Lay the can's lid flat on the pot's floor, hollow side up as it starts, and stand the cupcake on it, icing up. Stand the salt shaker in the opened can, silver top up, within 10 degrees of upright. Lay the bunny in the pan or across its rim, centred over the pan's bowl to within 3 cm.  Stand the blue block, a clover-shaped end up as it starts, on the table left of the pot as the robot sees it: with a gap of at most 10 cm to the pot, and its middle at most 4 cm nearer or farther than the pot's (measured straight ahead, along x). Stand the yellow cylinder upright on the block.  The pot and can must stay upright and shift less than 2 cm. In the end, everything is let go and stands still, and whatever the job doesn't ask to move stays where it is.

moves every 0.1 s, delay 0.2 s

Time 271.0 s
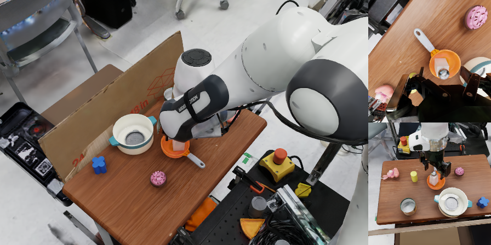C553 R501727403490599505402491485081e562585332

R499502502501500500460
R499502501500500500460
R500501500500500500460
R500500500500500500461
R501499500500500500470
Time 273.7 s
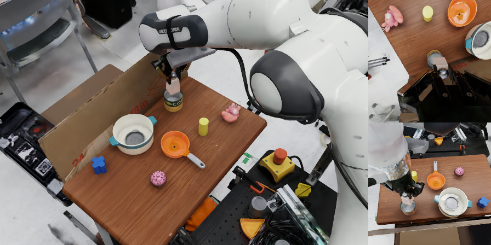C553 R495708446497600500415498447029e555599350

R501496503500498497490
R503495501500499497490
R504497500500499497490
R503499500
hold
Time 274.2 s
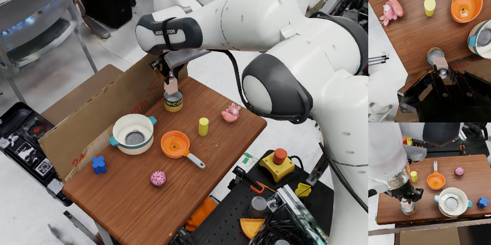C553 R493710449499600500417499445029e553603352

hold
hold
hold
hold
R499503500
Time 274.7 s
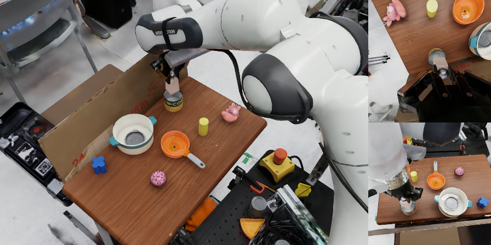C553 R494710449500600500417500444029e553603352

R500506500
R500508500
R500510500
R500510500
R499510501
R499507501
R499504502
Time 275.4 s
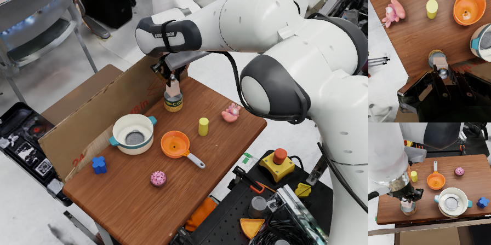C553 R495712448501600499417500444029e553604353

R498502502
R498501502
R498501502
hold
hold
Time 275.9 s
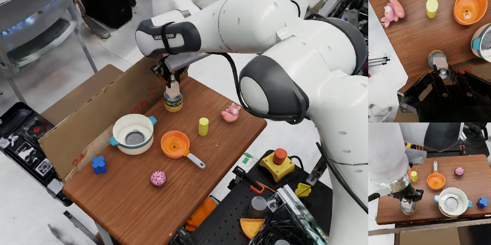C553 R494713448501600499417500444029e552604353

R501501499
R501504498
R501506499
R501506499
R500508499
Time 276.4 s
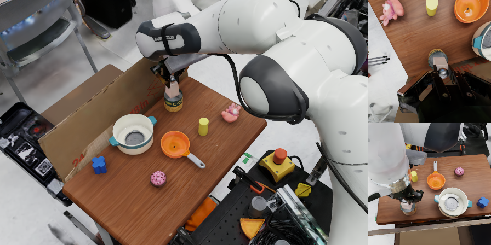C553 R494714449501600500417501445029e552604353

R500509500
R500509500
R500509500
R499509500
R499508500
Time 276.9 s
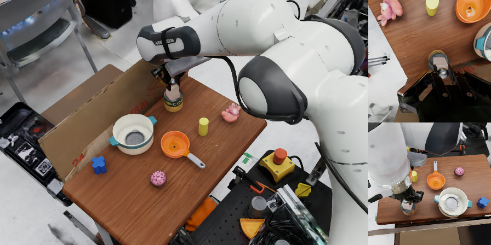C553 R494717448501600500417501445029e552605354

R499508501
R499509501
R500509501
R500509501
R499509500
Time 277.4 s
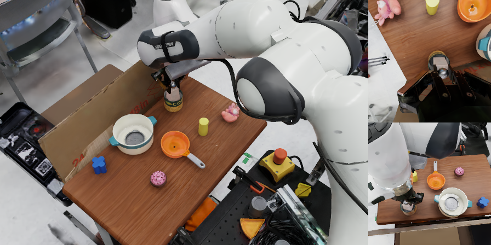C553 R494721448501600500417501445029e551606354

R499508500
R499509500
R499509500
R499509501
R499509501
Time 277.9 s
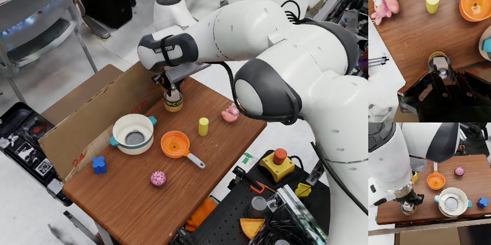C553 R494724448501600500417501444029e551608355

R499509501
R499508501
R499509500
R499511500
R500500500500500500490
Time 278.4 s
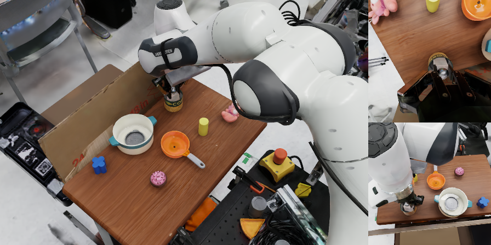C553 R495727448501600501417501444029e550609356

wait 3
R500497500500500500514
R500494500500500500510
R500494500500500500513
R500494500500500500507
R500494500
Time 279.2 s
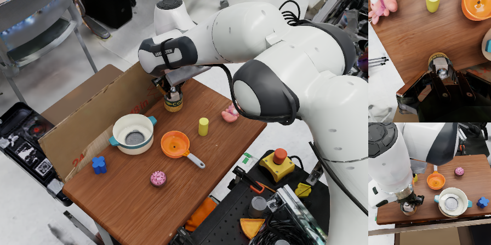C553 R495727448501600501417501445037e550609356

R500494500
R500494500
R501496499
R501497499
R501499498
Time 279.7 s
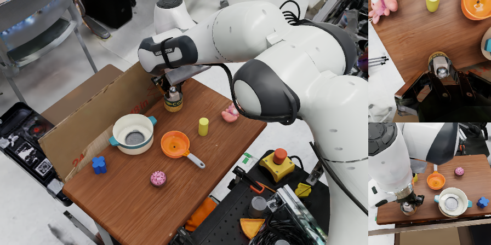C553 R494725449501600501417501445042e551608356

R502500498
R502501498
R504488495
R505474492
R502455478
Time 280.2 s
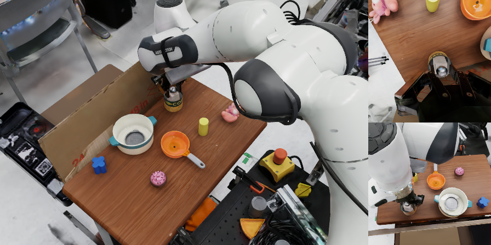C553 R494725449501600501417501445042e551607355

R500441463
R495452440500499500540
R493469422500499499540
R494492409500498499540
R495509404500498499535
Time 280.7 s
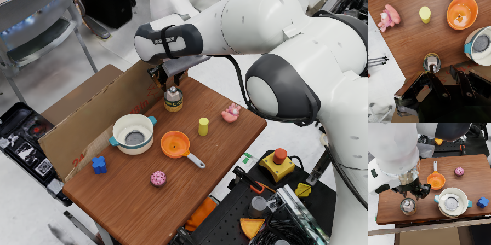C553 R492710440500600500417500444048e554599348

R496517404501498501526
R497519406502498501518
R498518407502498502509
R497516408502497502500
R497517417503498502500
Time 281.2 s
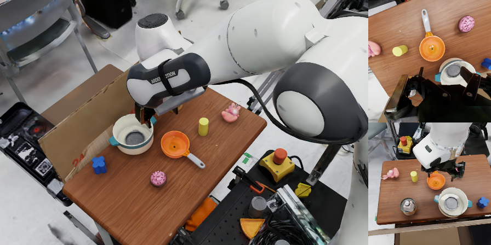C553 R488713405502600498418500443088e559587333

R497518426503498502500
R499519447503499502500
R500519465502499502500
R500512485502500502500
R500506497502500502500
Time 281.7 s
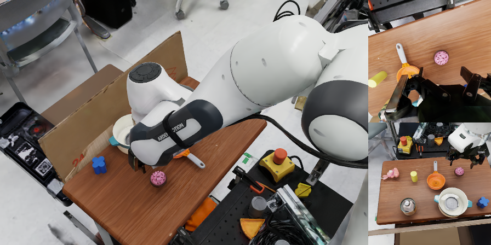C553 R486721375502600498420500440088e562583323

R498501502502500502500
R497499503502500502500
R497499504502500502500
R497499504502500502500
R498500503
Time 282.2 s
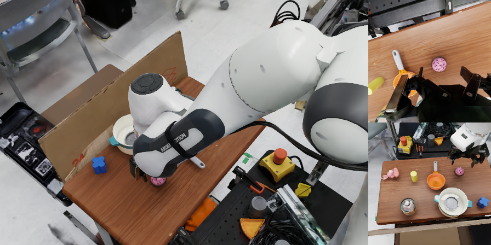C553 R487723372502600498420500440088e561583323

hold
hold
hold
hold
hold
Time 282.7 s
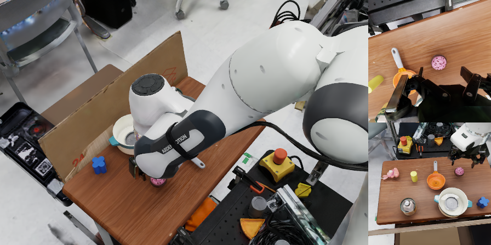C553 R486723373500600500420500440088e561583323

hold
hold
R496514502
R493529504
R497541502
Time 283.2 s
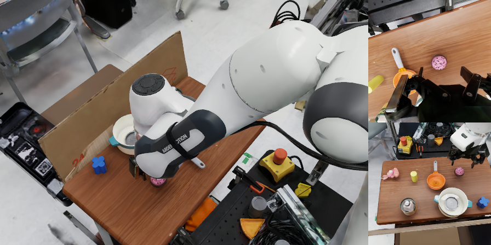C553 R486723373500600500420500440088e561583323

R500550500
R501541500
R500527501
R497514502
R496506503
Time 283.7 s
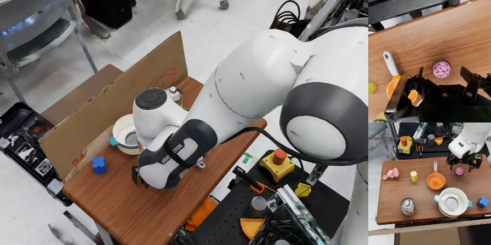C553 R487734372500600500420500440088e556586326

R496504503500500500460
R496504503500500500460
R496504503500500500460
R496504502500500500460
R497504502500500500460
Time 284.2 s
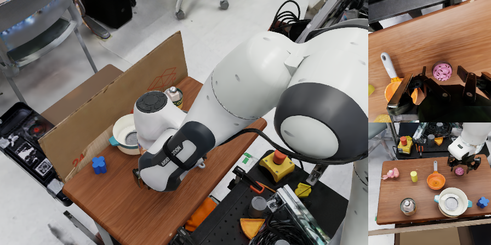C553 R487736372500600500420500440071e554587327

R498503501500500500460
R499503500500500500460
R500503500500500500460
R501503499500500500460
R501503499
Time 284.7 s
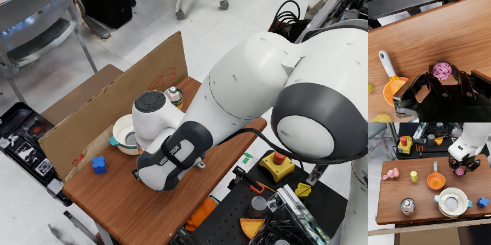C553 R486736373500600500420500440050e554588327

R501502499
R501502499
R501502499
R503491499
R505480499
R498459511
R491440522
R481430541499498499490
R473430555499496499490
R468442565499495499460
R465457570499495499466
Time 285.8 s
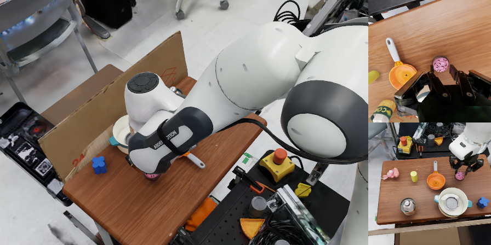C553 R481724380499600501420500441039e556586327

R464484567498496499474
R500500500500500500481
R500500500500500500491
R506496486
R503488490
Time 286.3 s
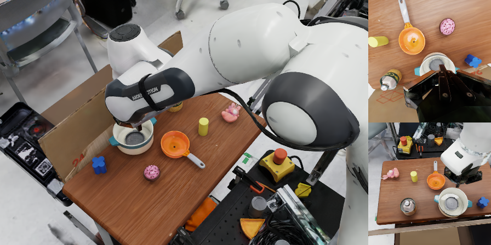C553 R471713401499600502421501439000e553590333

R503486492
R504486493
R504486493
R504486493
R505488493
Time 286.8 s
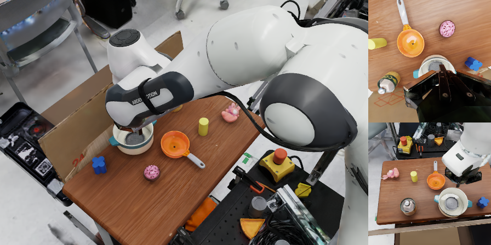C553 R471714400499600502421501438000e553590333

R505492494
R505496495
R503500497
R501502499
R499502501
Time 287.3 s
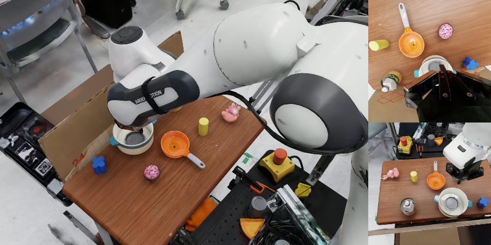C553 R473710398498600503421500438000e555588331

R498502501
R497501501
R497501501
R500505493499500500540
R503508485499500500540
R510515468499501499540
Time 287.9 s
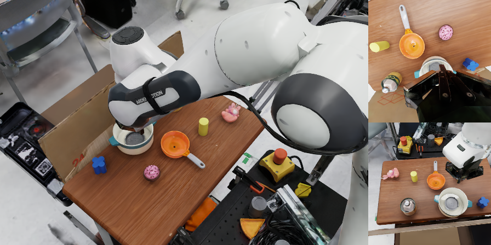C553 R473710398499600502421500439001e556588330

R515521455499501499540
R517523450499502500540
R518523451499501500540
R516519463499501501540
R513516475500501501540
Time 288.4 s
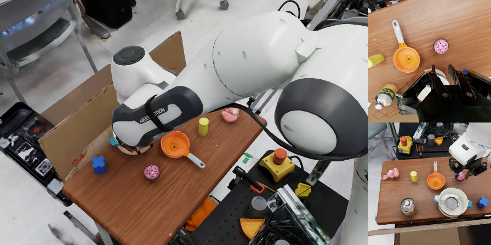C553 R476718386501600500420501440041e556587328

R508509487500501502533
R504503494501500502525
R501498497501500502516
R500496498501500502507
R499496498
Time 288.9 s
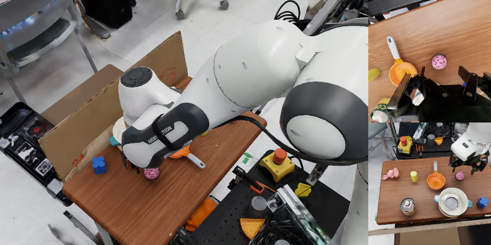C553 R480724378501600499420501440085e556586326

R499496498
R500497498
R500498498
hold
hold
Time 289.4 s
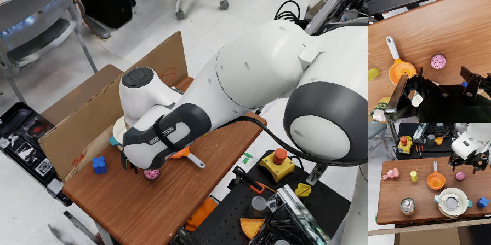C553 R480723378500600500420500440088e557585326

R501501502
R501501502
R500501502
hold
hold
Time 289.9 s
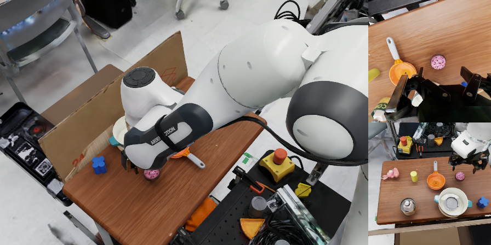C553 R480723378500600500419499441088e557585326

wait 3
R497509503
R495518504
R495531504
R495541504
R499541502
R502538500
R501525500
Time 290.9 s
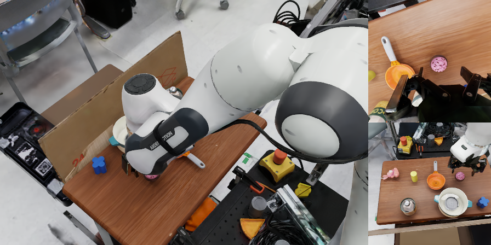C553 R480730378499600500419499441088e555587328

R500514501
R499506501
R498502502
R498502501500500500460
R499502501500500500460
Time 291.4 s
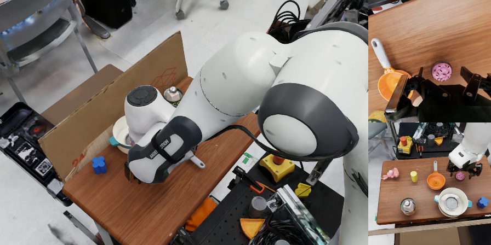C553 R481737377500600500419500441088e550591330

R499502501500500500460
R499502501500500500460
R499501501500500500460
R499501501500500500460
R499501501500500500460
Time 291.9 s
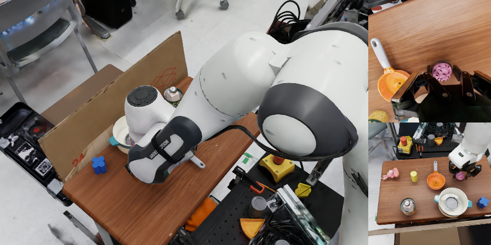C553 R481737377500600500419500441054e550591330

R499501500499500500460
R500501500499500499460
hold
hold
hold
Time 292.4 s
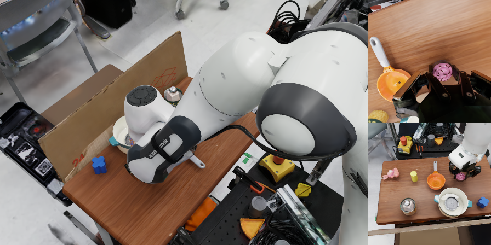C553 R480737378499600500419500441050e550591330

R502501498
R502500498
R502500498
R502500498
R501501499
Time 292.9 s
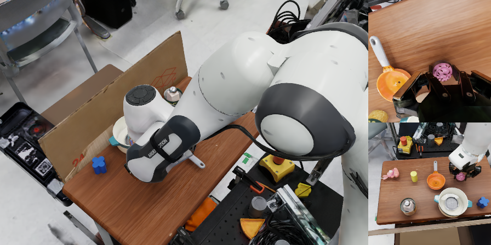C553 R480737378500600500419500441050e550591331

R501501499
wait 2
R504488497
R506475496
R503451505500499501490
R496428515
R482421539502498502490
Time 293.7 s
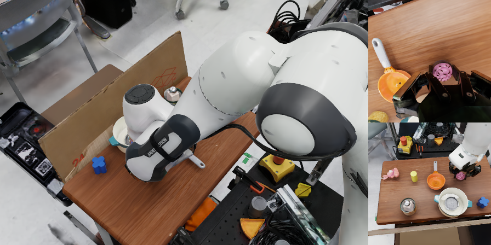C553 R481736377502600498420500441050e551591330

R471425559502497502490
R464451573502497502490
R460477582501497501490
R463512572
R464537561501498500490
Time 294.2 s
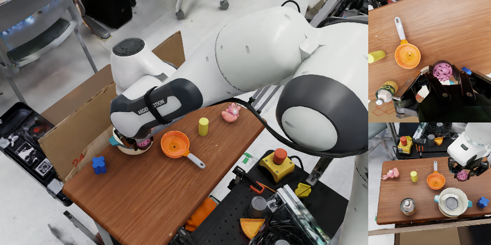C553 R474713393500600499422499438050e555588330

R472552541
R477555526
R482545516
R486534512503500502490
R490518509503500502490
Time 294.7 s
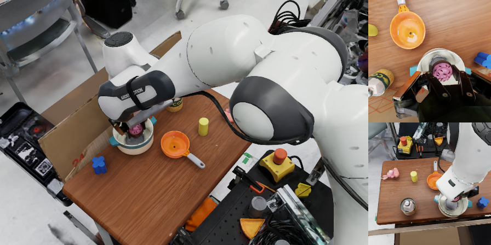C553 R467728408502600497423499436050e544602342

R493508506503500503490
R494502505503500503490
R500500500500500500490
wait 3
R500497500500500500514
R500493500500500500513
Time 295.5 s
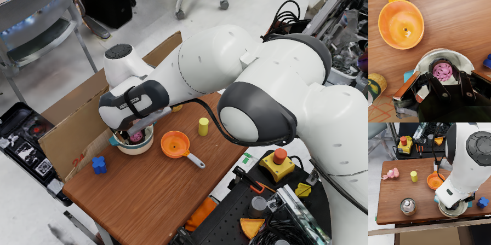C553 R466736409503600496423500436050e541607345

R500493500500500500516
R499493501501500500510
R498493502
R497493503
R497493503
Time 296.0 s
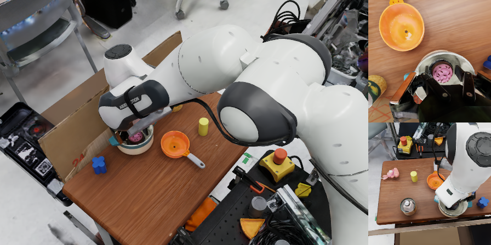C553 R467736408504600495423500436066e541607345

R497493503
R498493503
R498493503
R499495502
R501496501
R504486497
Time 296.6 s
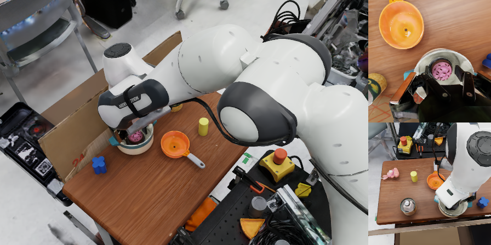C553 R466735409503600496423500436066e541607345

R507475495
R516457496500501500500
R525443498500503499500
R545451508500512499522
R563465518500521499522
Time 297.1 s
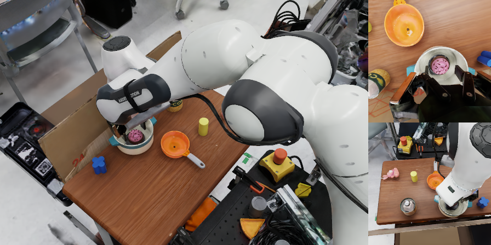C553 R466728409502600497423499436066e544603343

R579486522500532499520
R587500521500540500511
R587506518501547501500
R583507516502550501500
R580505515502552502500
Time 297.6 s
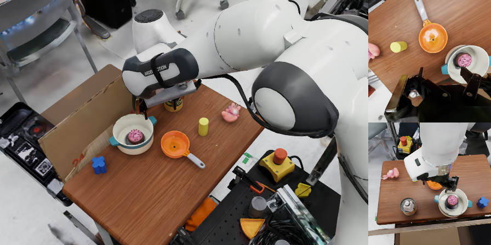C553 R489717419503600497407502463088e554593340

R578504515502553502500
R578504517503550502500
R578505518503548502500
R570509516503539502500
R562512514502532502500
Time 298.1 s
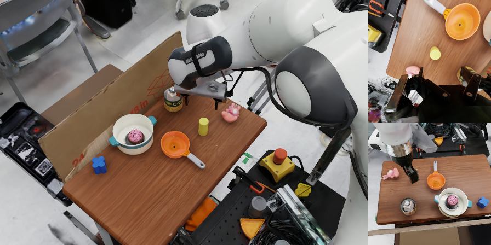C553 R521719428502600498403503526088e563589340

R543515509502521502500
R528517506501513502500
R512514502501508502500
R504511502501505501500
R500508502501503501500
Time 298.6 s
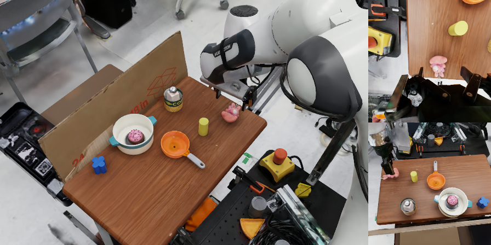C553 R541722433501600499416501555088e567588341

R499507503
R499506503
R499506503
R499506502
R500505501
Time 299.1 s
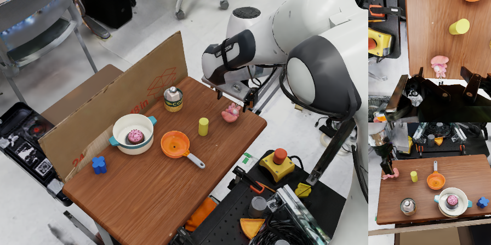C553 R542723433500600499418501557088e567588342

R500503500
hold
hold
hold
hold
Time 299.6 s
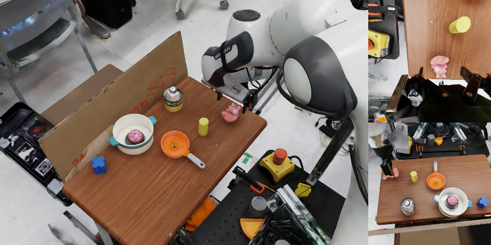C553 R542725434500600500418500558088e567589343

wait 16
R499515503
R497529506
R499541504
R502550501
R503541501
R502527503
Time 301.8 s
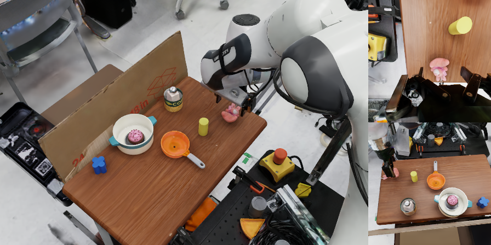C553 R541730433499600499419499559088e566590344

R500514505
R499506507
R499504507501498500460
R499504507501498500460
R500504506501499500460
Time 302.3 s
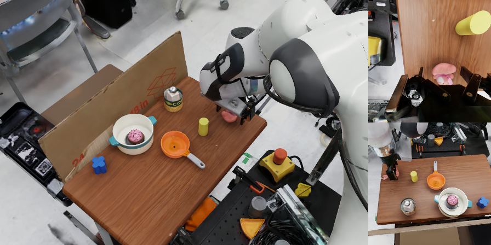C553 R542737432500600499419500559087e563594348

R500504505501499499460
R500504504500500499460
R500503502500500499460
R500502501500500499460
R501501500500500500460
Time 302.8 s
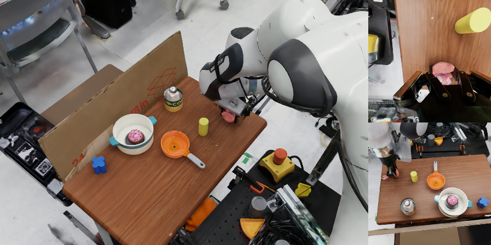C553 R542738434500600500418500558046e563594349

R501501499500500500460
R501500499500500500460
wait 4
R502489496
R503477493
R498455487
R491433480499499500490
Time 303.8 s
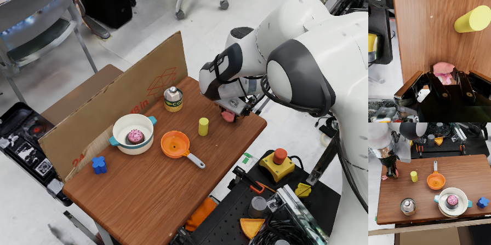C553 R542738434500600500418500558044e563594348

R472428468499494500490
R456431458499489499490
R445451447499484499490
R440469440499480498490
R440485437499478498490
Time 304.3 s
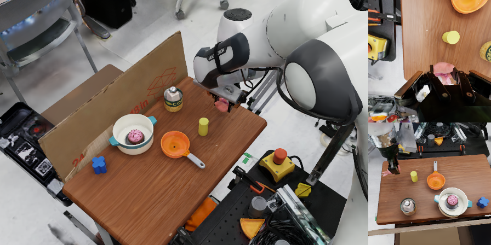C553 R532720430499600501414499551044e566587339

R442493437500477498490
R444503440500477498490
R446509444501478498490
R456522459502483499490
R465534472502487499490
